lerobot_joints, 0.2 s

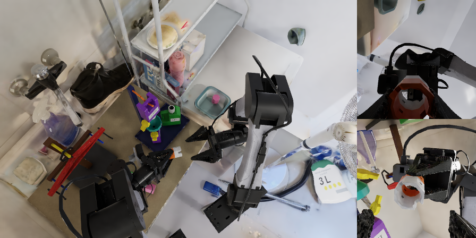R joints -42 130 47 -80 -68 31, 217 -130 225, 36 93 -12, -89 38 26, 70. L joints -11 114 20 61 69 -72, 245 -58 220, 12 -97 -19, 27 -15 95, 32. Camera 71 30 987, 32 -23 -92, -58 -81 0
{"right_j1.pos": -41.8, "right_j2.pos": 129.9, "right_j3.pos": 47.4, "right_j4.pos": -79.5, "right_j5.pos": -68.2, "right_j6.pos": 31.3, "right_grip.pos": 74, "left_j1.pos": -10.5, "left_j2.pos": 114.3, "left_j3.pos": 19.6, "left_j4.pos": 60.6, "left_j5.pos": 69.0, "left_j6.pos": -71.6, "left_grip.pos": 35}

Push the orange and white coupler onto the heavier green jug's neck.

{"right_j1.pos": -41.6, "right_j2.pos": 129.2, "right_j3.pos": 47.0, "right_j4.pos": -82.1, "right_j5.pos": -68.3, "right_j6.pos": 31.5, "right_grip.pos": 75, "left_j1.pos": -9.7, "left_j2.pos": 113.8, "left_j3.pos": 19.5, "left_j4.pos": 61.4, "left_j5.pos": 71.3, "left_j6.pos": -72.2, "left_grip.pos": 0}
